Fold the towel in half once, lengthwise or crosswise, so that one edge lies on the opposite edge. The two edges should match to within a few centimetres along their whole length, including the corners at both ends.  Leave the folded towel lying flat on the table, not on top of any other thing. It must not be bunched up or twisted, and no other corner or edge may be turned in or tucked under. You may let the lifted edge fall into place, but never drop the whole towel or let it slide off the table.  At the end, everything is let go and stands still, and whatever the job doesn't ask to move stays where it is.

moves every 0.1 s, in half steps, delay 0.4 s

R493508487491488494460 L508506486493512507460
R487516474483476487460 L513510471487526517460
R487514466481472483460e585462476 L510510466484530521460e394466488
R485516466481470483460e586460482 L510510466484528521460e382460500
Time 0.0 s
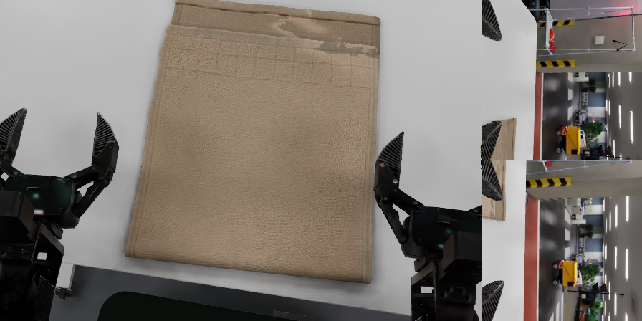C573 R563673319515509598599499485094e559646171 L444681330507512599600499493094e431645185

R484514468481470483473 L520510464485530519470
R487518466479472484483 L521512461483530519481
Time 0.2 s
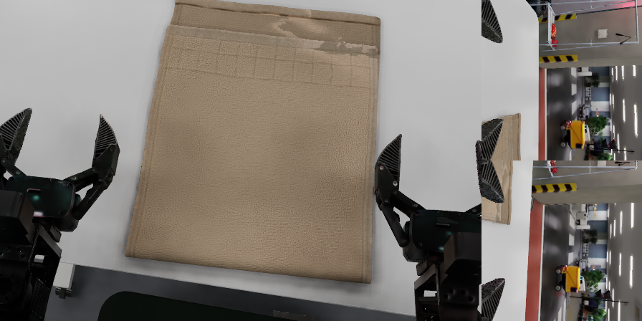C573 R562675318509513599600495492082e563645170 L446682328513516598599502487083e427644184

R485514466481472483492 L514512465483530519491e429462510
R488514468481472483500 L512506467485530519500e430464515
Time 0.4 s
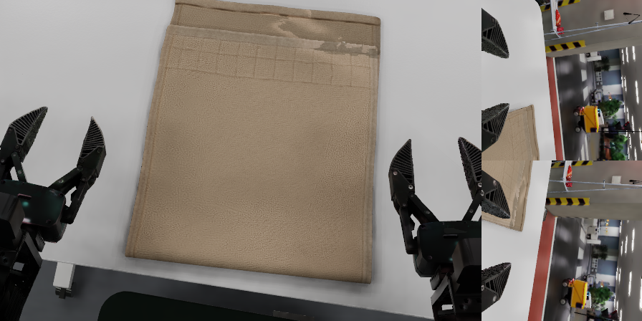C573 R560677315499520598599489503053e571641168 L446684325521524595597509476054e417640183

R486516468481470483500 L512510465486530521500
R486514468481470483500 L514510465485530519500
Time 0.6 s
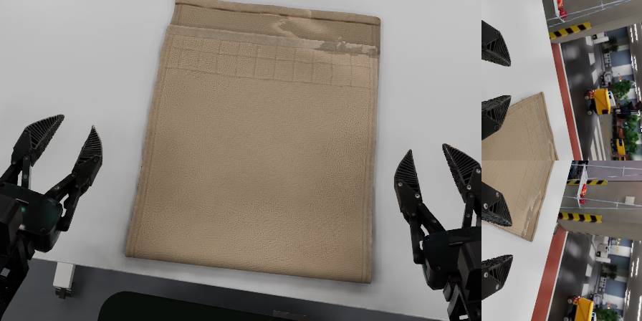C573 R558679311490528595598484515036e578637166 L448685321530531590593514465036e408636183

R486516468481472483500 L514510465485530519500
R486514468481472485500 L514508467485530519500
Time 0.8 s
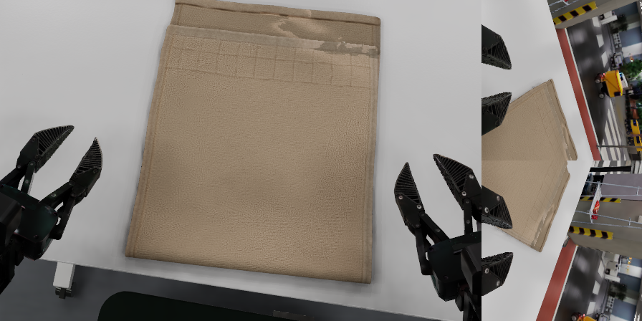C573 R557681308482536591594480526032e584633166 L450687317537539584587517454031e401633184

R486514468481470485500 L514508467486530521500
R488514472481470483500 L512508467486530521500
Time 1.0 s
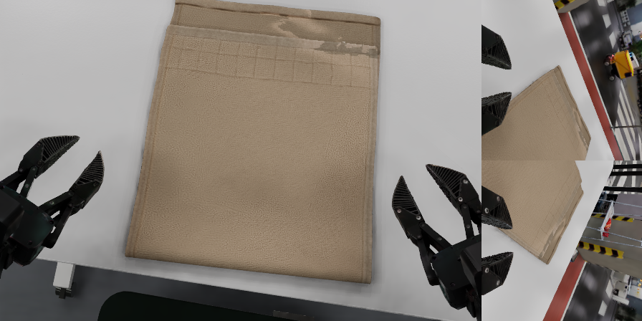C573 R555683304475544586589477538031e590630167 L451688313543546578580520443031e395629186

R487512472481472483500 L514510467485530519500
R482512471481470485500 L514508469485528519500
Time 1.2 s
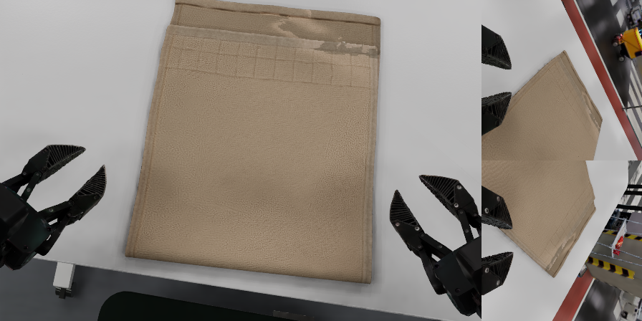C573 R553685301469552579583475549031e596626170 L452689309548554569572522434031e389627189

R482514471481470485500 L514508469485530519500
R487514472482470483500 L516508468485530519500
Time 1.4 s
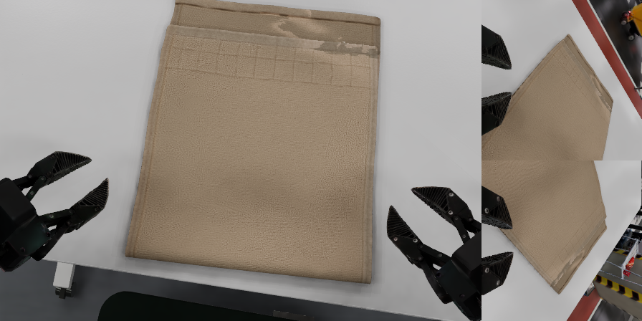C573 R552687297463560571576475560031e601623173 L454691305550562560562523425031e384624194

R482514471482470483500 L514510469485530519500
R484514470481470483500 L518508468485532519500
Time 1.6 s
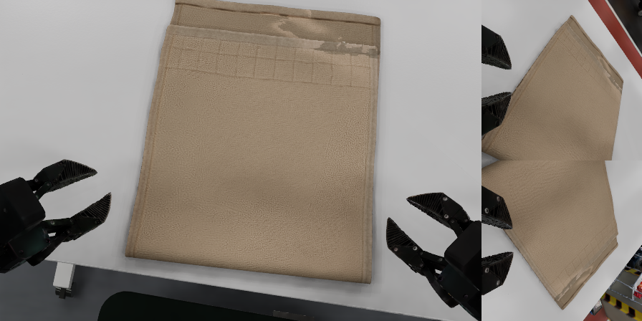C573 R550689294460568562568476570031e606620178 L455692302552569551552522417031e380621199

R482514471481470485500 L516508468485530519500
R485514472483472485500 L518508468485530519500
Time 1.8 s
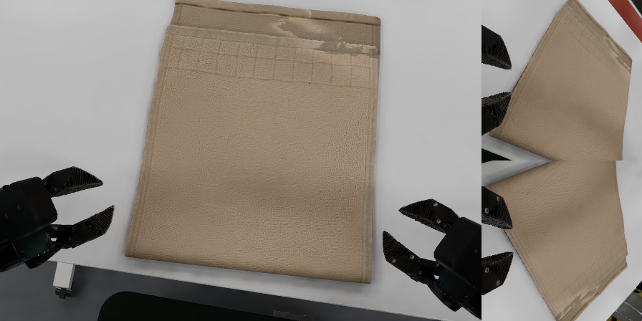C573 R548691290458574552558478578031e610617183 L456694298552575541541520411031e376620206

R491508483490484492500 L513504481492518510500
R490506488491484494500 L510502488496516509500
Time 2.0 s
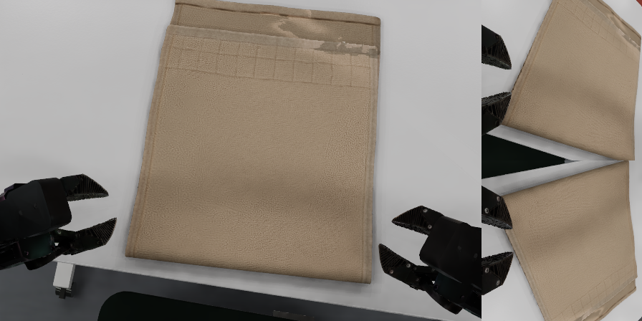C573 R547693286458580542548481586031e613616189 L457695294550581530529517406031e373618214

R492510479486480490500 L508506478490518512500
R491508485490484490500 L511504482492518512500
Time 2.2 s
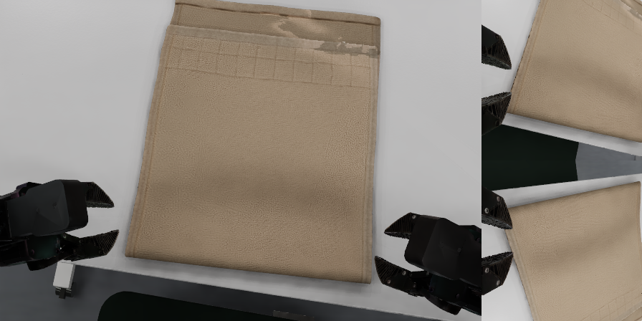C573 R545695283458585531537485592031e615615195 L459696291546586520518513402031e372616222

R493504493495492495500 L509502492497512505500
R492504491495492497500 L507502493497510505500
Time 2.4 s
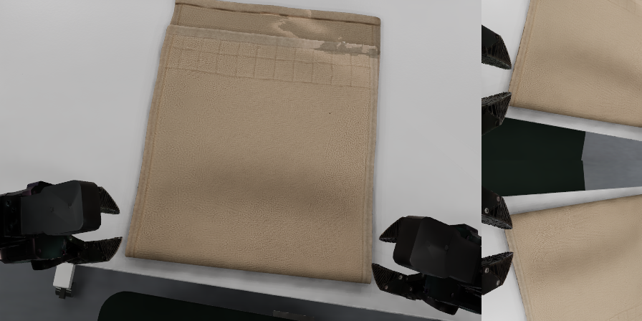C573 R544695281459588525531488594031e615616199 L460696289544588515511511401031e371616228

R494506489493490495500 L502504489493510507500
R494508489493488493500 L506504489493510507500
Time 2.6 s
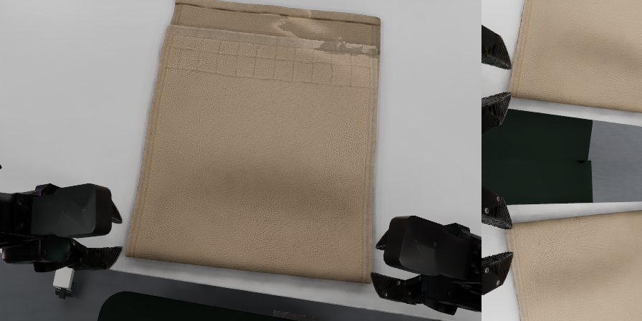C573 R544697279461590518525491597031e615617202 L460697286541591508505507400031e372616233

R494506491493488493500 L506504491495510507500
R494506489493490495500 L508504488495512507500
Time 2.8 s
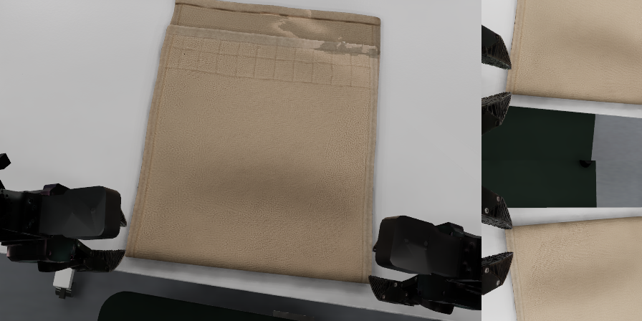C573 R543697278462591515521493597031e615617204 L461697285540592505500506400031e373617236

R495504495495492497500 L505504493497508505500
R498504498 L504502497
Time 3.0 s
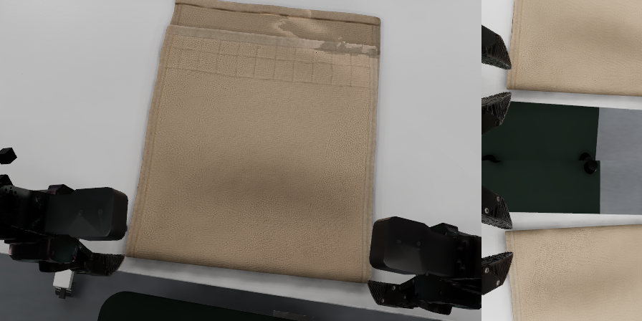C573 R542698276464592511517495598031e614618206 L461698284537593501496503400031e373617238

hold
hold
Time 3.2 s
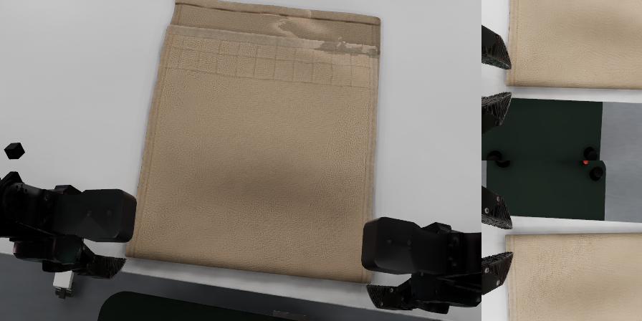C573 R542698275465594507513498599031e614619208 L462698283535594498492501400031e375618241

hold
hold
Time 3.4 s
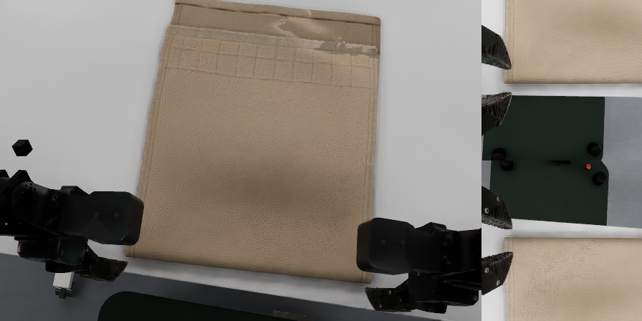C573 R541699275466594505511499599031e613619209 L462698282533594497490500401031e375619242

R487508496 L513510495
R474518491 L527520491
